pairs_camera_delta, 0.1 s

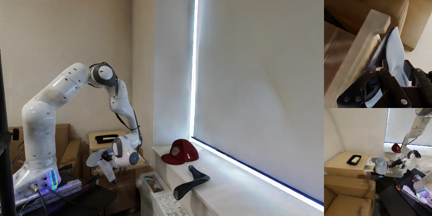R -396 363 1077, -71 27 65, -45 -88 -13, 37. Camera 521, 2 -99 -12

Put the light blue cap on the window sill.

position x=-4 y=+14 z=+8 rotation rx=+0.6 ry=+0.0 rz=+0.9 grip=-1
